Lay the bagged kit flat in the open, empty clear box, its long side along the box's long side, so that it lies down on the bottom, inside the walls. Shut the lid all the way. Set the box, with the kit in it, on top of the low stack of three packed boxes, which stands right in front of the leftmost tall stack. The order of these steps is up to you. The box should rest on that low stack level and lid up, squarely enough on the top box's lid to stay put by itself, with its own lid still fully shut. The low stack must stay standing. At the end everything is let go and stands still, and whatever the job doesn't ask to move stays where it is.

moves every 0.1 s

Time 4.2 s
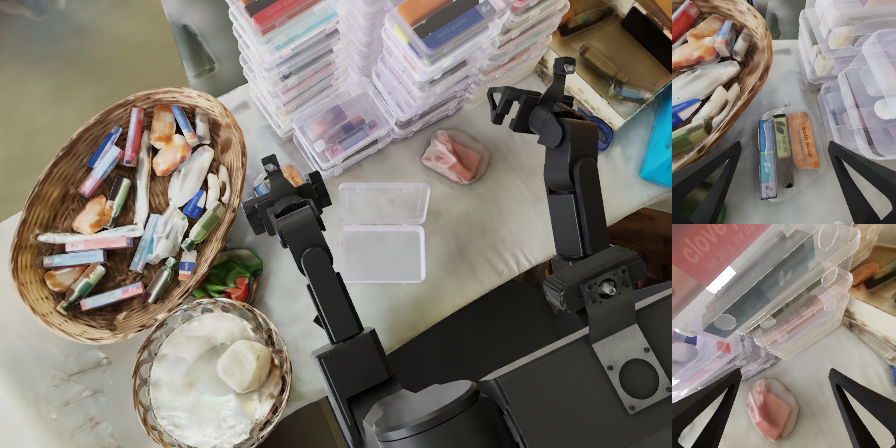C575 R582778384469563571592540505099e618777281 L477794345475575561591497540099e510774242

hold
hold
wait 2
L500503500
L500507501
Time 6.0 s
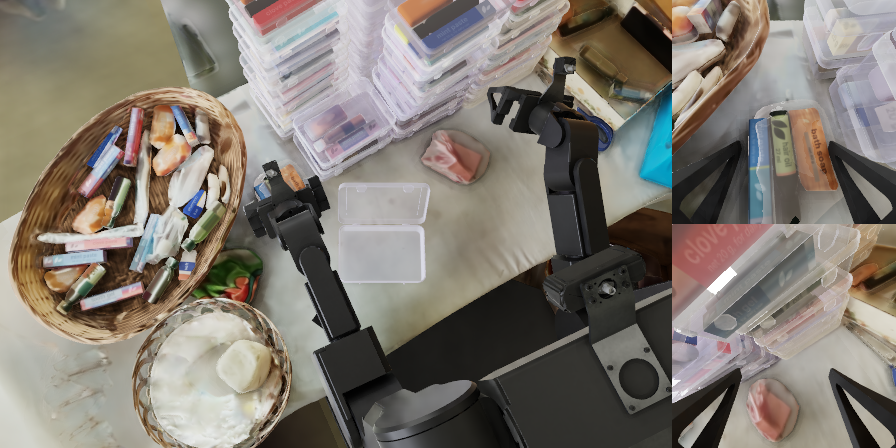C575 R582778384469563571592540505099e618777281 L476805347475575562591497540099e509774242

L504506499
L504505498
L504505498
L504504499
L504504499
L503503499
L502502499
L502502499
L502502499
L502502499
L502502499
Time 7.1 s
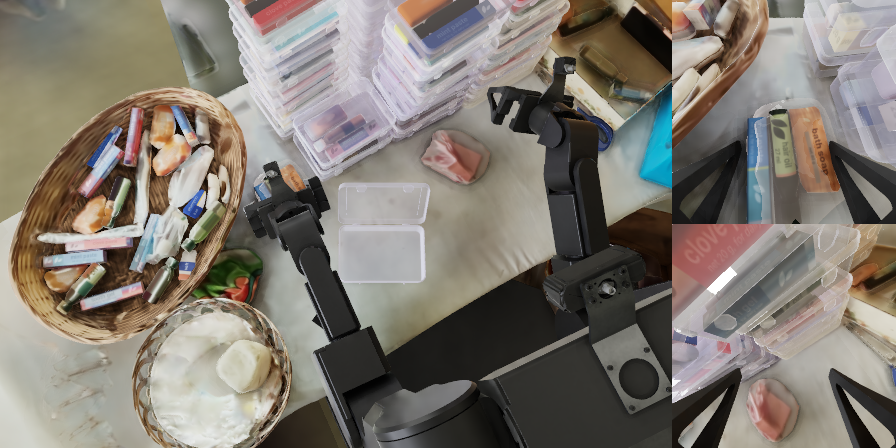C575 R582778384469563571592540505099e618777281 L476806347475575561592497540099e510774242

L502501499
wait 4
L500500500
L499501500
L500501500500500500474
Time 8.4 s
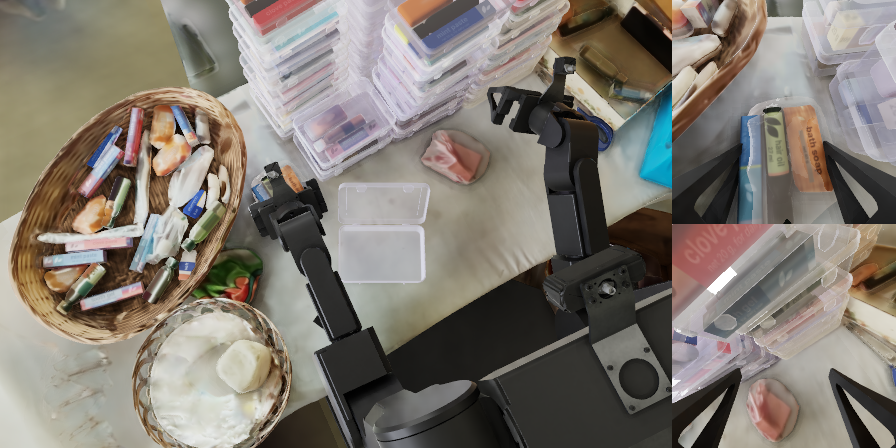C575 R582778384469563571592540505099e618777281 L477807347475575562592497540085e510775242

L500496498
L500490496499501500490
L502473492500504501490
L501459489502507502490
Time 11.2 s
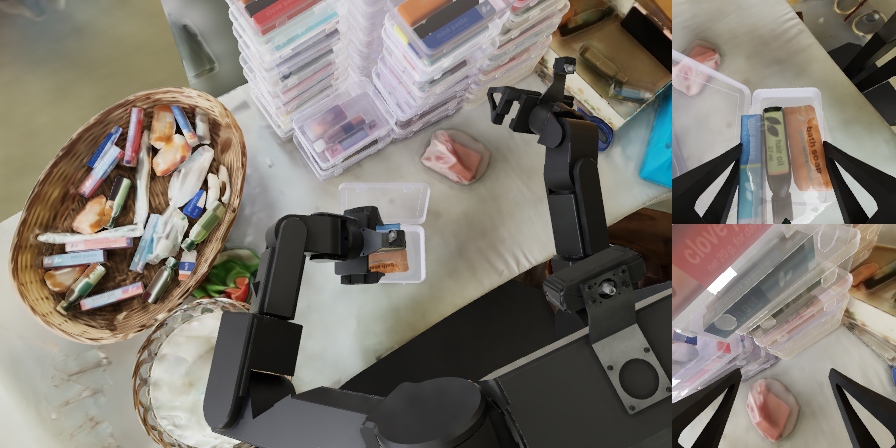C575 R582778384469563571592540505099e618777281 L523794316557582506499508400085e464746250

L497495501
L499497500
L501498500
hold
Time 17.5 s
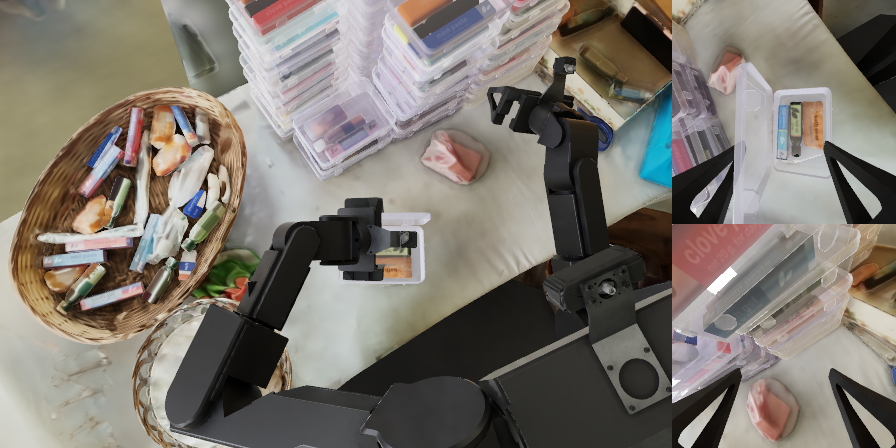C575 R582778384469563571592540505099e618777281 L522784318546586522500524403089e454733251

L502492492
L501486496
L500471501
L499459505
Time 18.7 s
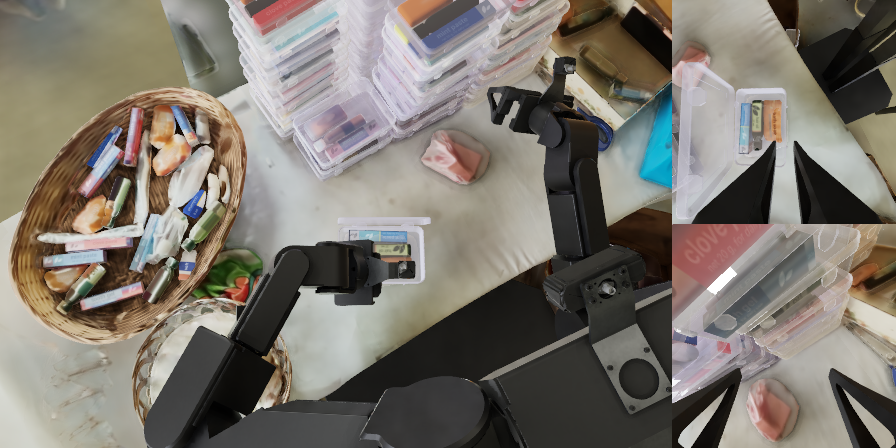C575 R582778384469563571592540505099e618777281 L521784302546589506500507400019e450728244

L505542503491499499500
L503530501494499499500
L502515497497500500500
L503508497
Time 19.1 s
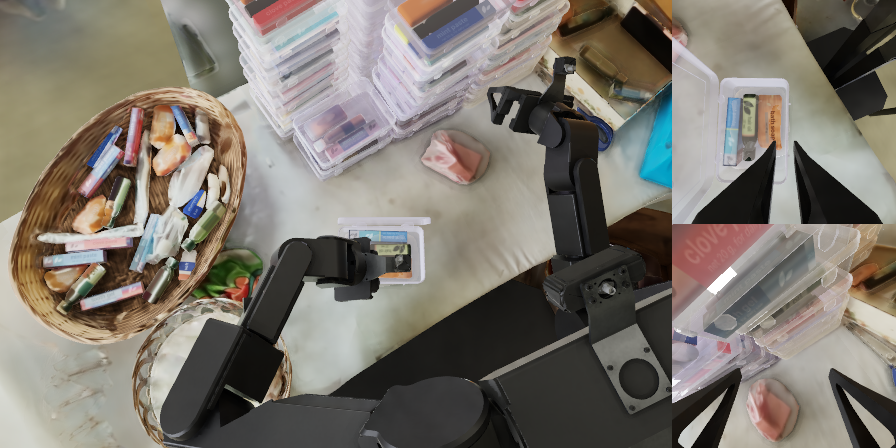C575 R582778384469563571592540505099e618777281 L521793304546589502501502400019e454733247

L506503496
L506503496
L506503496
L506503496
L505503497
L502502498
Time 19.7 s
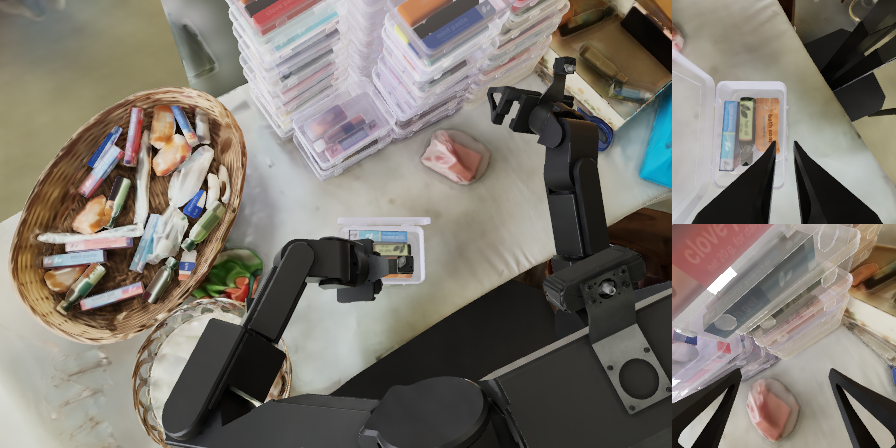C575 R582778384469563571592540505099e618777281 L522794303547589501501501400019e454734247

hold
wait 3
L503503499
L505506499
L510509497499501499500
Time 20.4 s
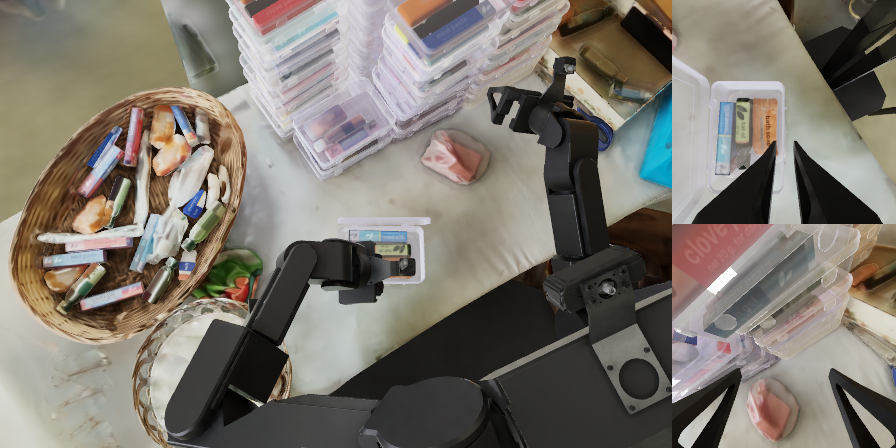C575 R582778384469563571592540505099e618777281 L523795302546589501500501400019e455735247

L511510498
L507510499
L503510499
L499510500
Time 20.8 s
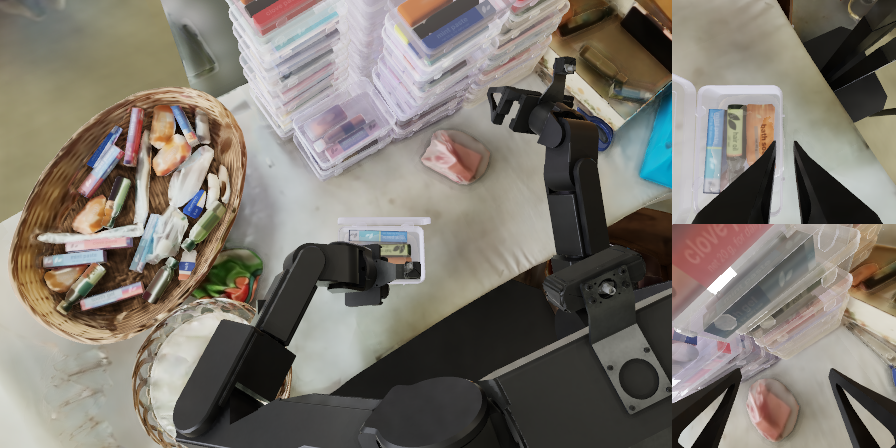C575 R582778384469563571592540505099e618777281 L525800301546589500499500400019e457738248

L500509501
L500509501
L501510501
L500508501
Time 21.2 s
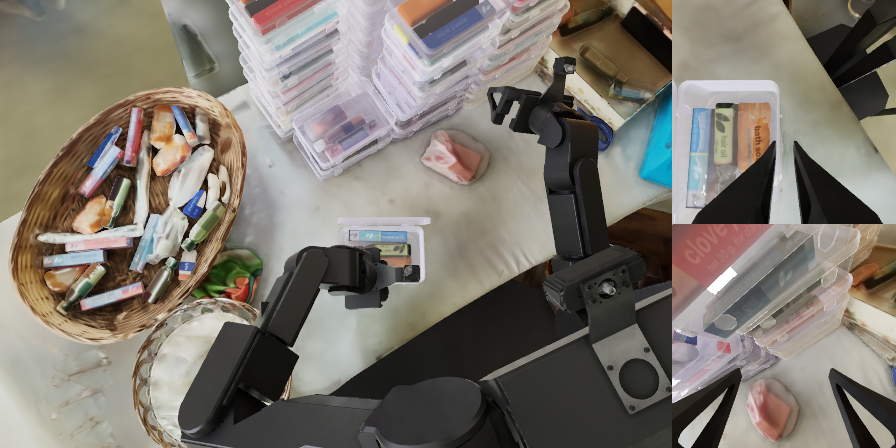C575 R582778384469563571592540505099e618777281 L526804301546589499499500400019e458740248

L500505502
L499502502
L499500502
L500498503
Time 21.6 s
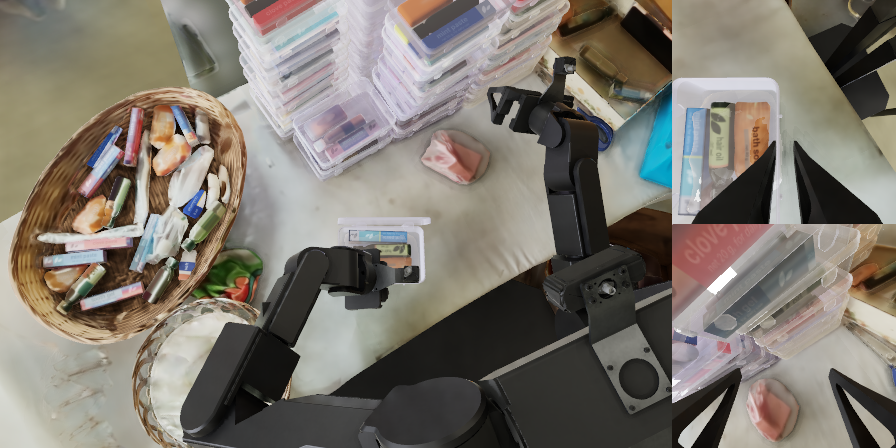C575 R582778384469563571592540505099e618777281 L526805301546589499499499400019e458740248

L500498503
L500498503
L500498503
L499499502
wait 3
L500499500500501500481
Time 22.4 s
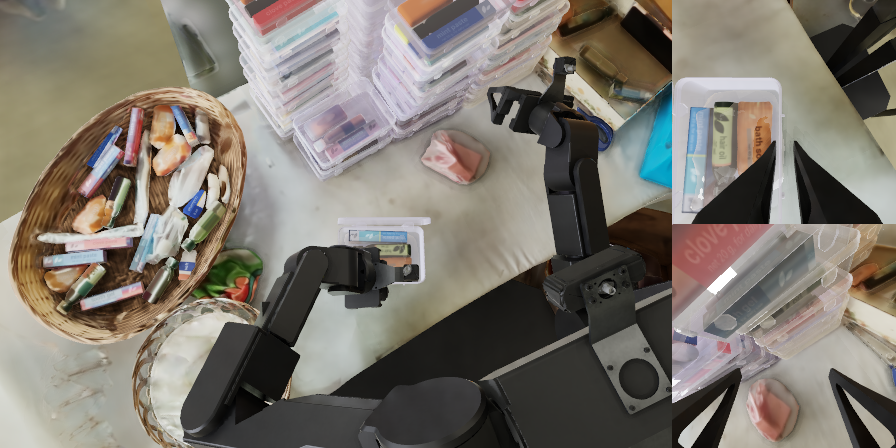C575 R582778384469563571592540505099e618777281 L525805301547589499499500400013e459740248

L500499500501500500481
L500500501501500500495
hold
hold
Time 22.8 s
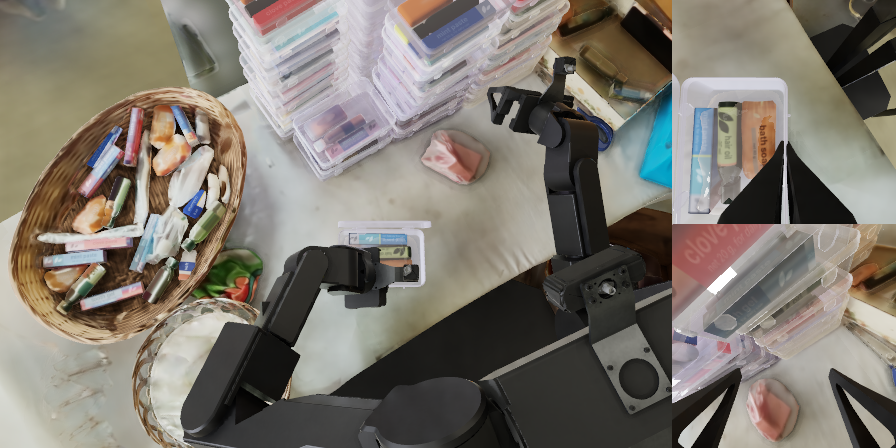C575 R582778384469563571592540505099e618777281 L525805301547588500499500400002e459740248

hold
L500493500
L499487500
L499468502500499500499
L500452506501498500499
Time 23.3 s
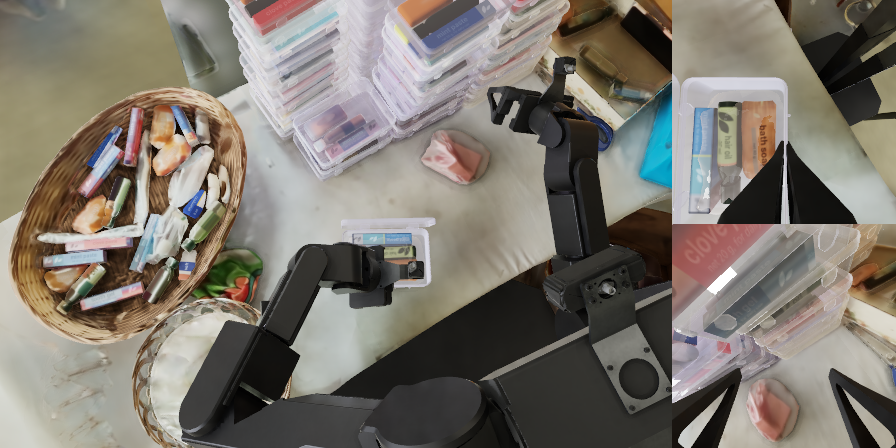C575 R582778384469563571592540505099e618777281 L527798301548588498501497400002e458739248

L494446526504490502499
L492448538502481501499
L494452546502477501499
L493455550502476501499
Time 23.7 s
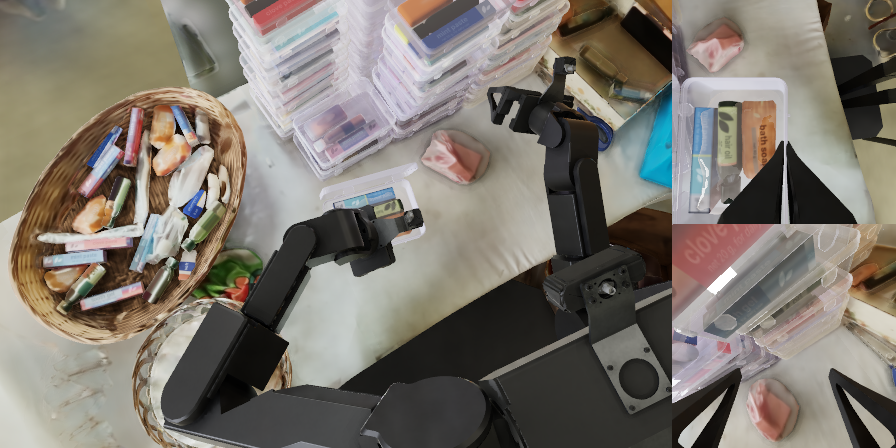C575 R582778384469563571592540505099e618777281 L523779317543589513533498406002e454732254

L491462557503479500499
L491469563504483499499
L489484560502488498499
L482496554500492500499
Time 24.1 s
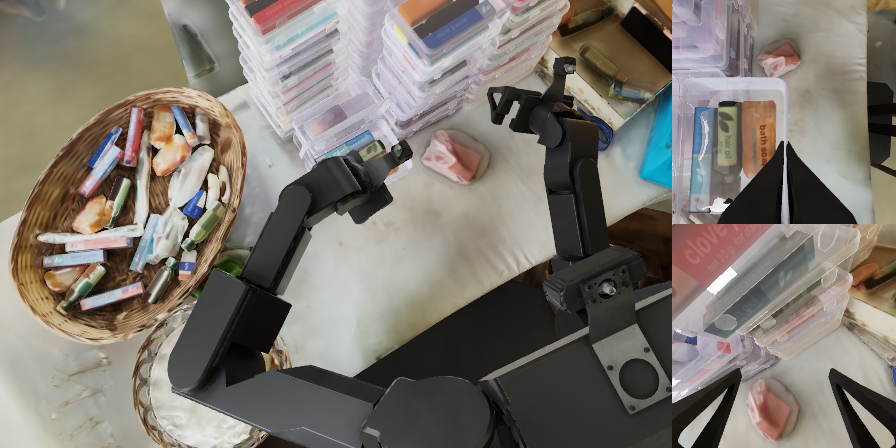C575 R582778384469563571592540505099e618777281 L521770337540588524551501414002e456730263

L482502538499494501499
L488500526500496500499
L495499511
L498498506
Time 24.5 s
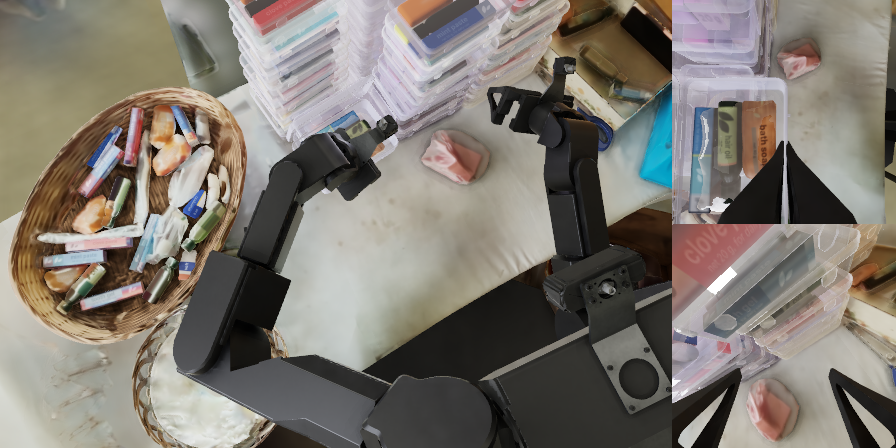C575 R582778384469563571592540505099e618777281 L516771347538589525556500417002e457729269

L500496504
L501496503
L501496503
L501496503
L500497503
L500498502
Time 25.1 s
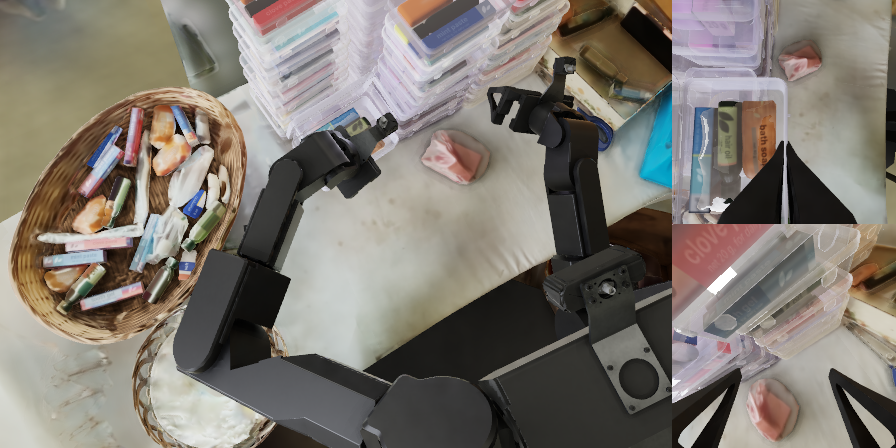C575 R582778384469563571592540505099e618777281 L516770348538589526556500417002e457729269

hold
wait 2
L499501504
L498502509
L496503518
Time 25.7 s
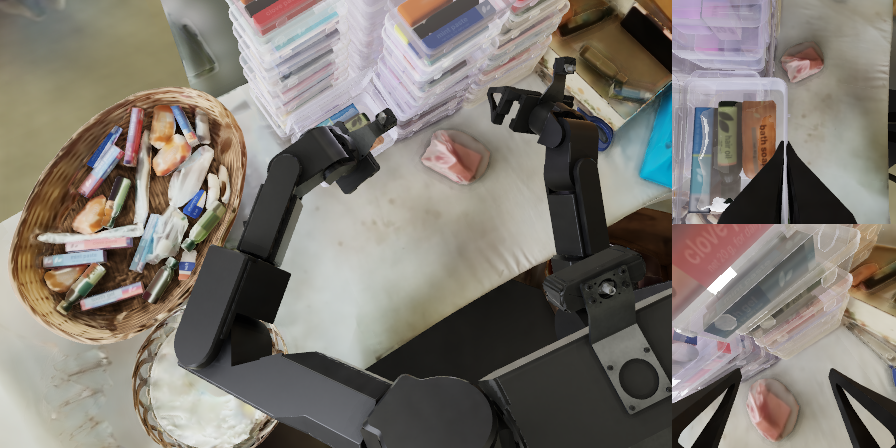C575 R582778384469563571592540505099e618777281 L515770351539588526555500417002e458729271

L494504524
L494508519
L494512511
L496513502
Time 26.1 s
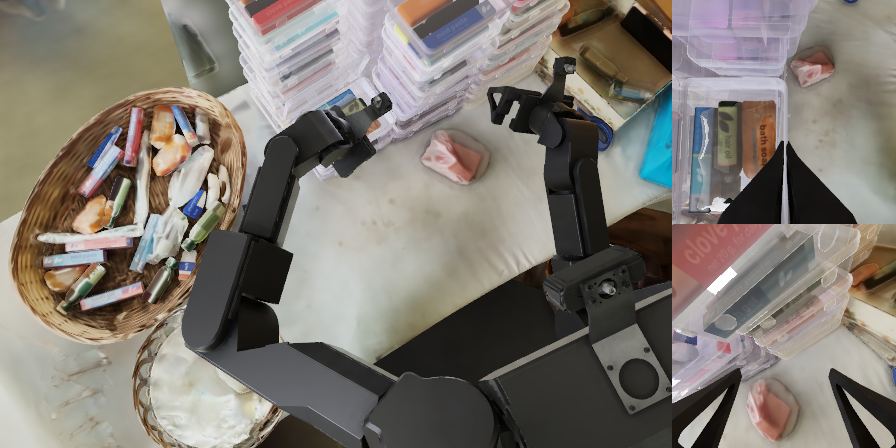C575 R582778384469563571592540505099e618777281 L514772358539588527556500417002e460728276

L498510500
L501506498
L501505497
L501505497
L501505497
L501505497
L501505497
L501503498
L500502499
hold
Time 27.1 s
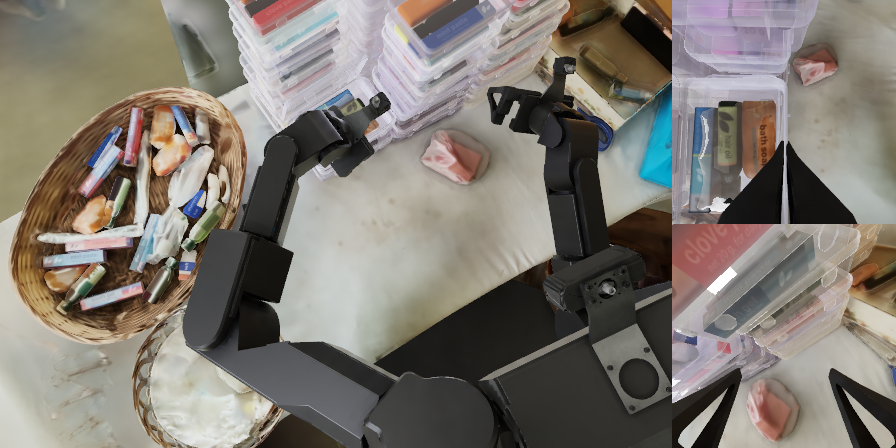C575 R582778384469563571592540505099e618777281 L514773358538588527556501417002e461728277

L500501499499500500515
L500501499499500500515
L501501500500500499511
hold
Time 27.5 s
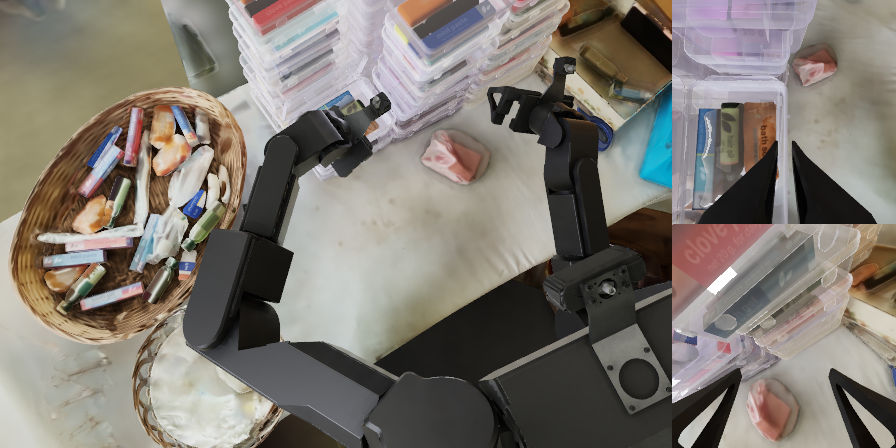C575 R582778384469563571592540505099e618777281 L514773358539588527556501417015e461728277

hold
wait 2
L500494499
L499488499
L499469497505501503500
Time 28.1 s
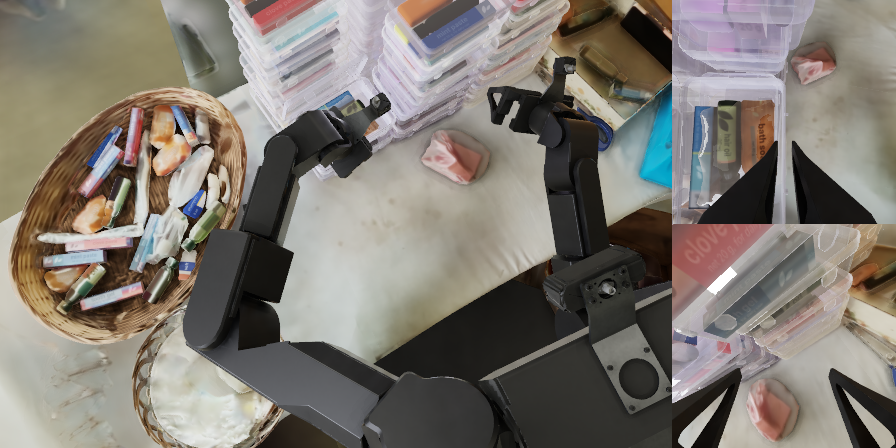C575 R582778384469563571592540505099e618777281 L514773357538589525556500417015e460728276

L499453495510501506500
L498435497521502511500
L491428500528501517500
L487434509529502518485
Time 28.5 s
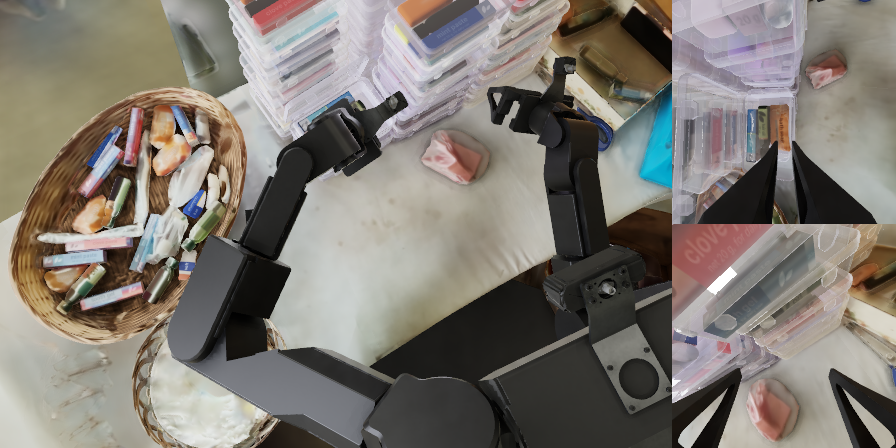C575 R582778384469563571592540505099e618777281 L513755357525586544554525420015e456724273

L484442521530503518485
L475462531519501511500
L469479535509500505500
L463492540504497503500
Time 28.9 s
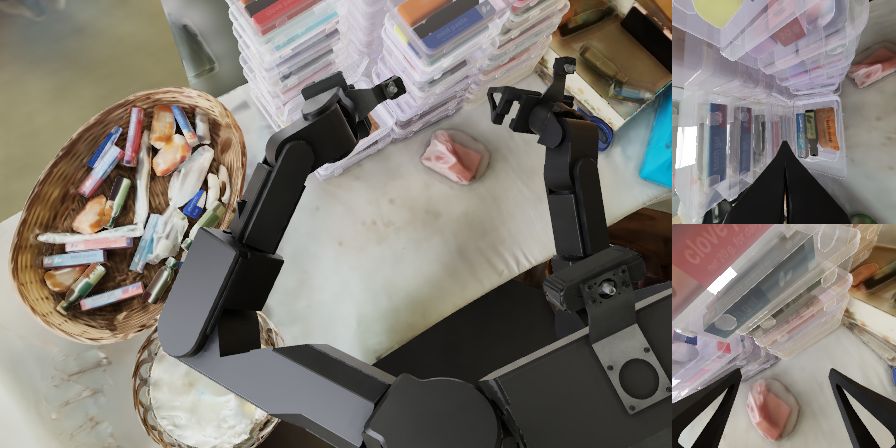C575 R582778384469563571592540505099e618777281 L504741369513573567544556430000e455719275

L464499539501496501500
L481511525
L490520512
L501524493
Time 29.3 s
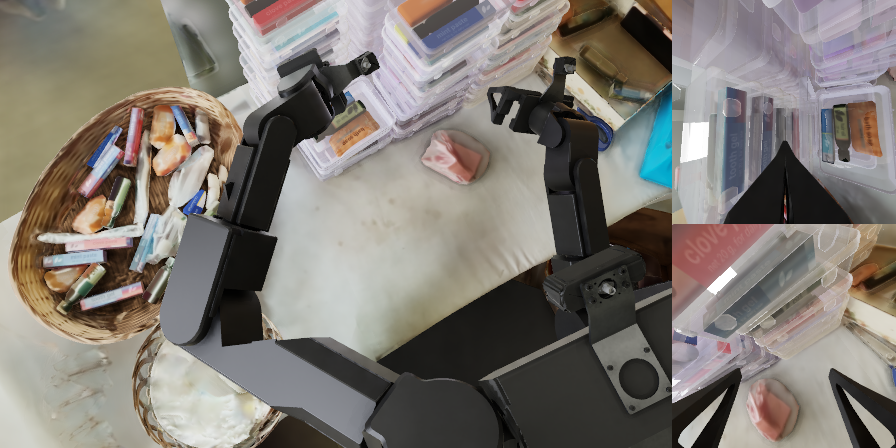C575 R582778384469563571592540505099e618777281 L497744378511571569546558433000e456718277

L510528482
L518524473
L521519469
L517523471
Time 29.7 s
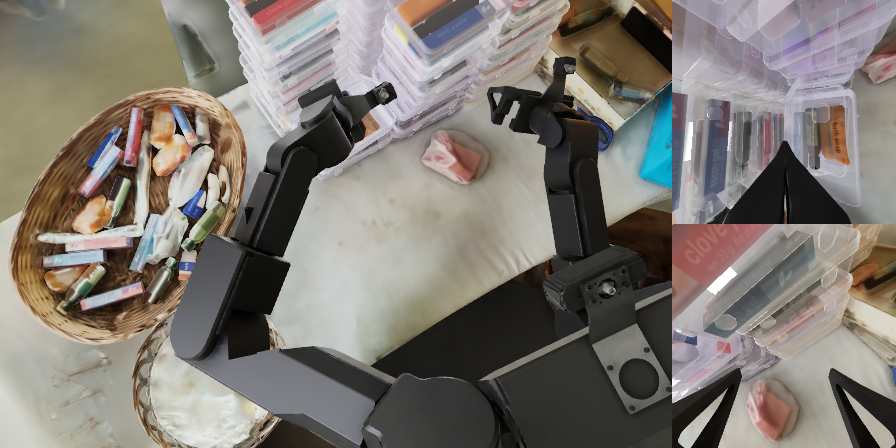C575 R582778384469563571592540505099e618777281 L505754370512572569546557432000e457726273

L512530474
L509528480
L507522486
L501515494
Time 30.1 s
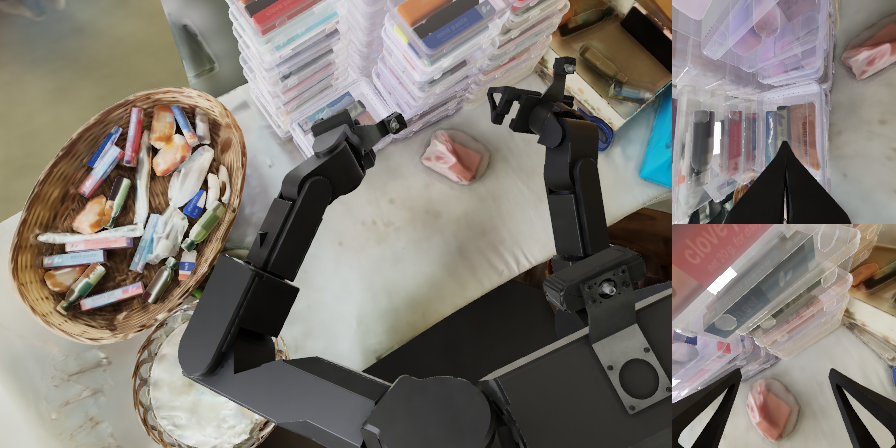C575 R582778384469563571592540505099e618777281 L509765364512572568546557432000e459732268

L500514496
L500511497
L499509498
L497506498
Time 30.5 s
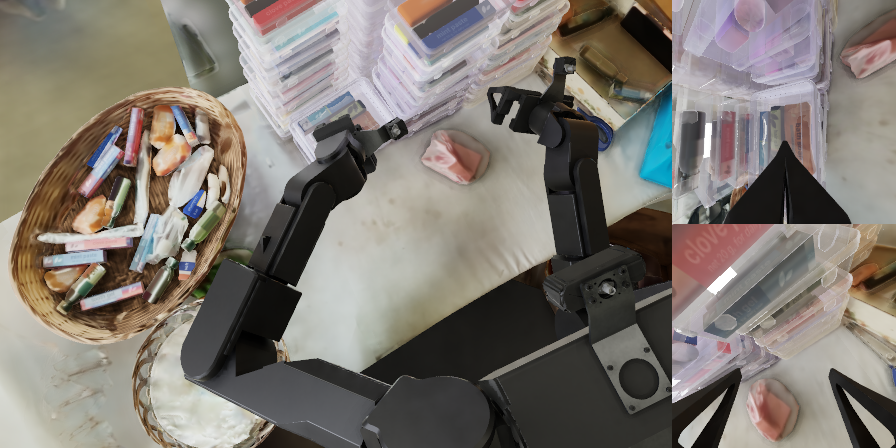C575 R582778384469563571592540505099e618777281 L510767364512571569545558432000e459733267

L496506497
L496506497
L496506497
L496505497
L497505498
L499505498
L499504498
L499504498
L499504498
L499504498
L499504498
L500504499
L499504499
L499504499
L499504498
L498502501
L498500504
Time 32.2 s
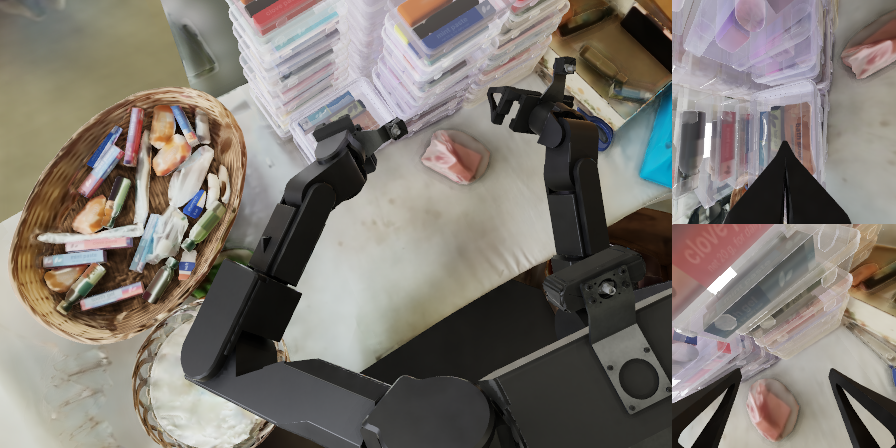C575 R582778384469563571592540505099e618777281 L510767364512571569545558432000e459733267

L496494507
L493488511
L493477509
L495466506
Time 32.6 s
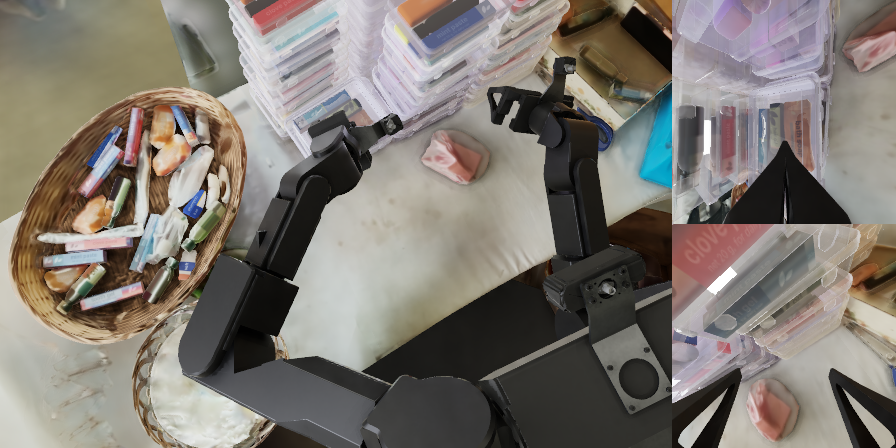C575 R582778384469563571592540505099e618777281 L507767364510575565545555430000e458732267

L498465494502498498500
L500464484503497496500
L499468464502496493540
L495475448500494492540
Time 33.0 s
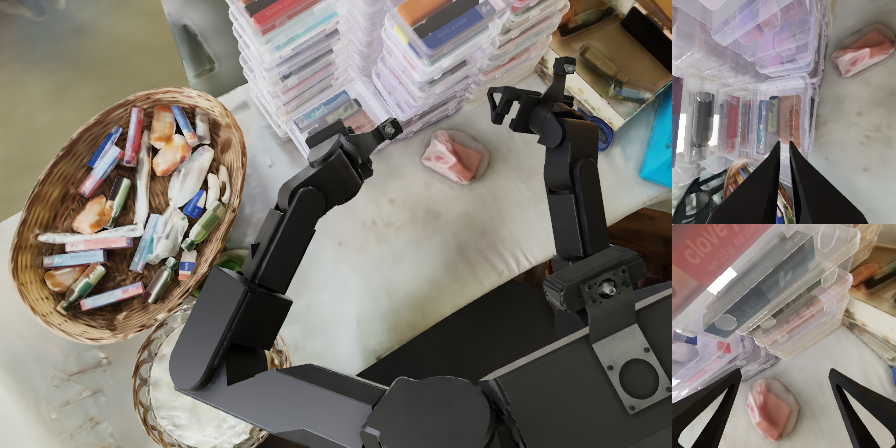C575 R582778384469563571592540505099e618777281 L506760354511577563554549431020e455730261

L497478447500495493540
L500475454501496494540
L502475472503498496540
L502479482504500497540
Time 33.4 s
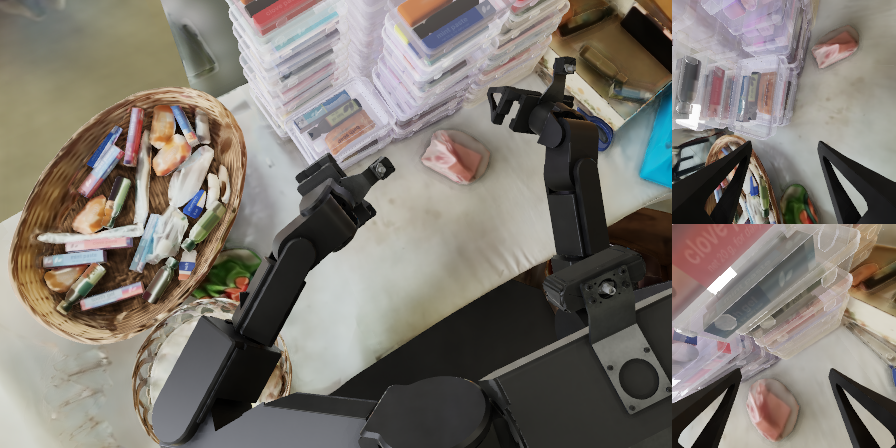C575 R582778384469563571592540505099e618777281 L505758337513579560562541433082e451730246

L502482494504500498525
L500484499504500499511
L501485503504500499500
L501485503503500500500
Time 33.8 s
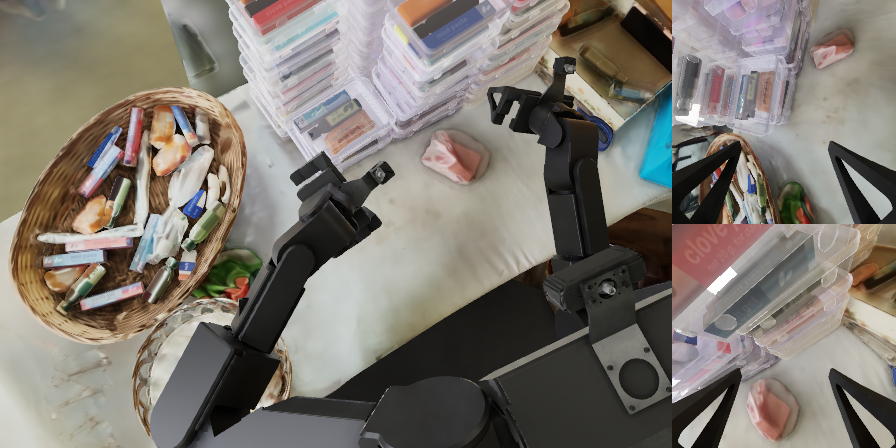C575 R582778384469563571592540505099e618777281 L505758335513579560562541433099e451729245

L501486503503501500500
L502485503504501499500
L500488502503500500500
L500493501
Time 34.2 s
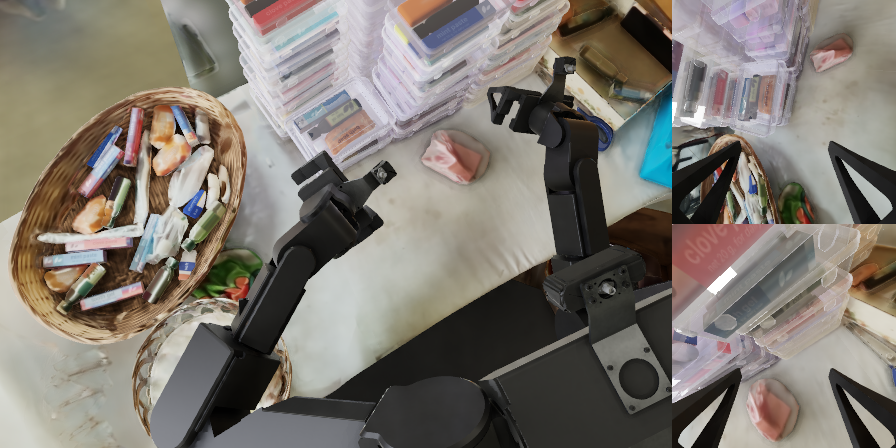C575 R582778384469563571592540505099e618777281 L506756335514578562562542434099e451729245

L499496502
L499496502
L499497501
hold
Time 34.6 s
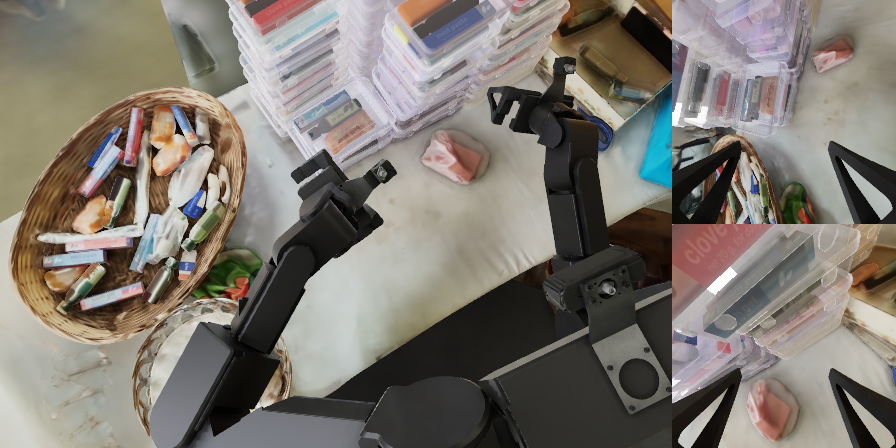C575 R582778384469563571592540505099e618777281 L506755335514577562562542434099e451729245

hold
hold
hold
hold
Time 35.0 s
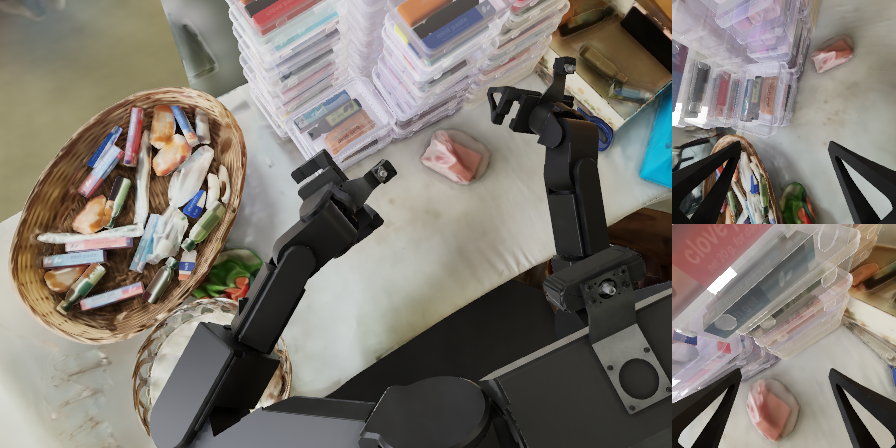C575 R582778384469563571592540505099e618777281 L506755335514577562562542434099e451729245

hold
hold
hold
hold
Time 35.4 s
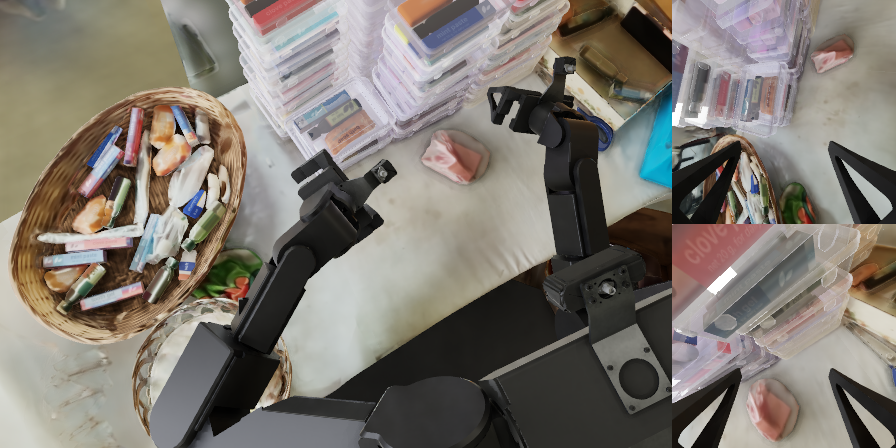C575 R582778384469563571592540505099e618777281 L506755335514577562562542434099e451729245

hold
hold
hold
hold
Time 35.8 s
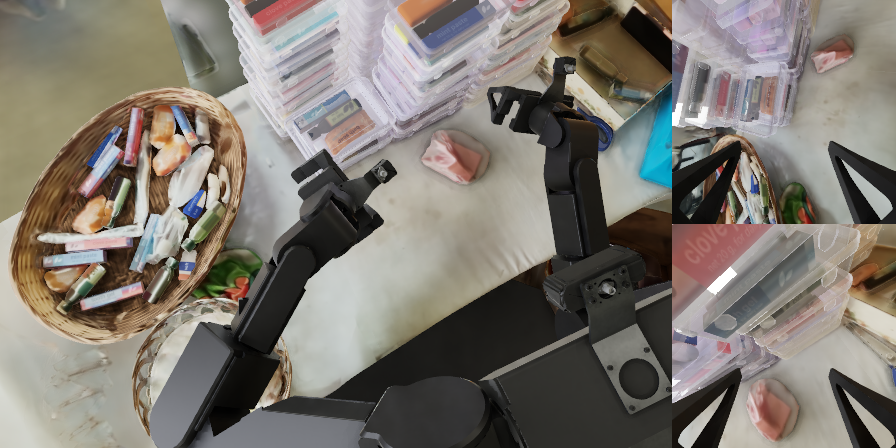C575 R582778384469563571592540505099e618777281 L506755335514577562562542434099e451729245

done
